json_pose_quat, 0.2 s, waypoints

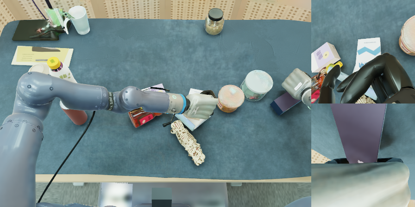R 500 -499 45, 7 -50 -87, 81 53 -24, 49, tips -15 89 125, -25 131 142, -35 75 101, -46 77 80, -64 76 77. L 408 -98 107, 54 11 -83, -18 -95 -24, 86, tips 5 73 141, 15 149 146, 28 73 101, 37 82 77, 52 86 66. Camera 16 -3 872, 44 5 -90, 6 -100 -2
{"right": {"position": [0.500, -0.499, 0.045], "rotation": [0.149, 0.435, 0.862, -0.212], "gripper": 0.049, "thumb": [-0.015, 0.089, 0.125], "index": [-0.025, 0.131, 0.142], "middle": [-0.035, 0.075, 0.101], "ring": [-0.046, 0.077, 0.080], "little": [-0.064, 0.076, 0.077]}, "left": {"position": [0.408, -0.098, 0.107], "rotation": [0.091, -0.950, 0.121, -0.274], "gripper": 0.086, "thumb": [0.005, 0.073, 0.141], "index": [0.015, 0.149, 0.146], "middle": [0.028, 0.073, 0.101], "ring": [0.037, 0.082, 0.077], "little": [0.052, 0.086, 0.066]}}

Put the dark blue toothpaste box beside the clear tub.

{"right": {"position": [0.499, -0.497, 0.036], "rotation": [0.152, 0.432, 0.862, -0.216], "gripper": 0.000}, "left": {"position": [0.411, -0.103, 0.103], "rotation": [0.089, -0.950, 0.128, -0.271], "gripper": 0.092}}
